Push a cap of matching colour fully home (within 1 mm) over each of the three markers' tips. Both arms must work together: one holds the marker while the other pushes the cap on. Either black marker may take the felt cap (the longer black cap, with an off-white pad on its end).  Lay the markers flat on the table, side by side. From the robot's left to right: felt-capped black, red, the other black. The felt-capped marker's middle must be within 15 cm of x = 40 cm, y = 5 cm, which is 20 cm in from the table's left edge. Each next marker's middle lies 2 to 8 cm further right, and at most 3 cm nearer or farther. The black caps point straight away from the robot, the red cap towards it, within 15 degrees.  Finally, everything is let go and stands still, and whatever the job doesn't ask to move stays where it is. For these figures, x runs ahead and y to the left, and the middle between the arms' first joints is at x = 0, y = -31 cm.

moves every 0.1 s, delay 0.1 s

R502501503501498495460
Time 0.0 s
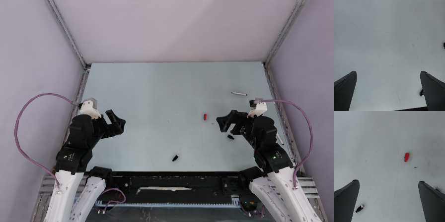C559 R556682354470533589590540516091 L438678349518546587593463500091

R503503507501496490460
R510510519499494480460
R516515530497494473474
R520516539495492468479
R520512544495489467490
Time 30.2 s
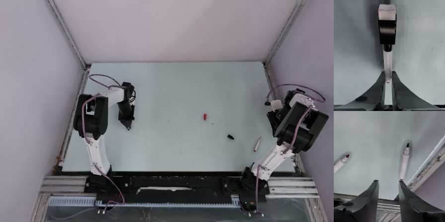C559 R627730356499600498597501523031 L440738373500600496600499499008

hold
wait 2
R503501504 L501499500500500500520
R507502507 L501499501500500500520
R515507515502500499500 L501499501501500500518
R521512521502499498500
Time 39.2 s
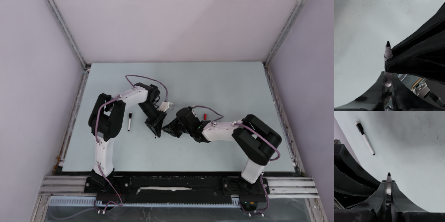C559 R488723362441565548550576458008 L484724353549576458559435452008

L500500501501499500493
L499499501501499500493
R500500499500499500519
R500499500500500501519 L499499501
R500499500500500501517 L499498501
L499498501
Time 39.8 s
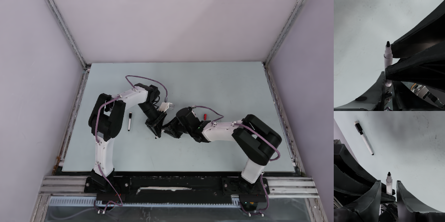C559 R488723361442566548550575458025 L484724353550576458560435454008

L499498502
L498498501
L498499501
R503498498500499499506
R506498496500499498506
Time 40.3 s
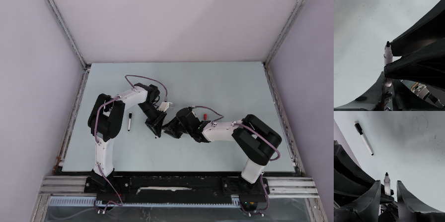C559 R489723361442566548550575458027 L484724353550576459560435453008

R521498488502493490505
R537498480504488482500
R557502479508478469500
R573509482511471458500
R584518487511463450500
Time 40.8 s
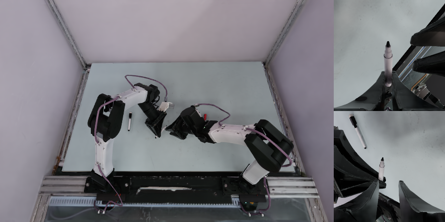C559 R499719358447571547567569472031 L484724353550576459560436453008

R588521488509457446500
R588517491505451447500
R588512493503447449500
R590510494498442453500
R591511493494439456500
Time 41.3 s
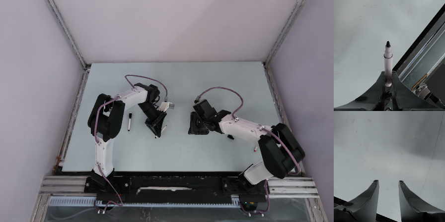C559 R529725358472590534595522520031 L484724353550576459560436452008

R592512492488436460500
R590515491483435464500
R581514491480443472500
R572512492479451478500
R551507493482466486500
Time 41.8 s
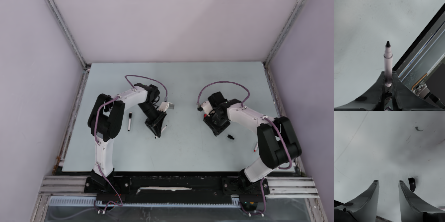C559 R559730359493599511569496573031 L484724353550576459560435452008

R534503493486477491500
R518500493490486494500
R510498493492491496500
R507498493493495497500
R506499494494497497500
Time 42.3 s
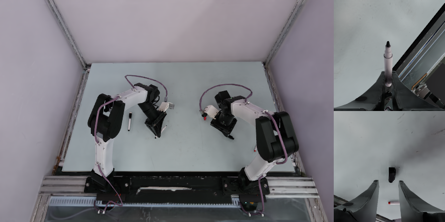C559 R566731359498600504554498584031 L484724353550576459560435452008

R505499494494498497500
R505499494494499497500
R505499494494499498500
R504499494496500498500
R503499495
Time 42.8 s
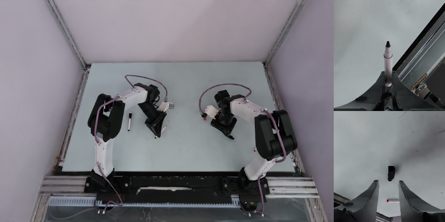C559 R567731359500600500553500585031 L484724353550576459560435452008

R501499497
hold
hold
hold
hold
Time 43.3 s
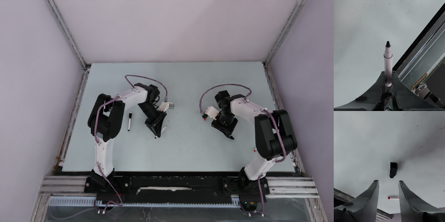C559 R567731357501600498553501585031 L484724353550576459560435452008

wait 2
R501502506503502501500
R503505510504505502500
R505514510504506501500
R507522510504507501500
R506528503501505501500
R505531494498504500500
R503525491497503500500
